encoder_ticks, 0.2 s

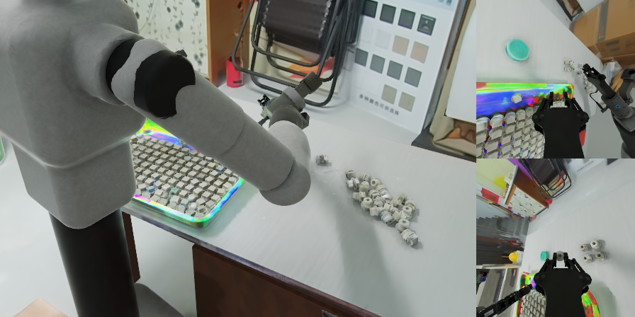R joints 42 18 -56 -66 93 22 -12, 597 30 121, 60 62 -51, 17 -72 -67, 18. L joints -30 58 56 -105 -127 9 29, 472 148 123, 57 -46 -68, 23 -71 67, 26. Camera -366 -699 777, 62 55 -56, 66 -75 0
2523,2250,1408,1299,3111,2303,1908,18,1711,2712,2685,849,604,2148,2384,26

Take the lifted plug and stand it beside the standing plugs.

2569,2206,1368,1329,3067,2321,1839,5,1692,2726,2696,791,623,2124,2517,26
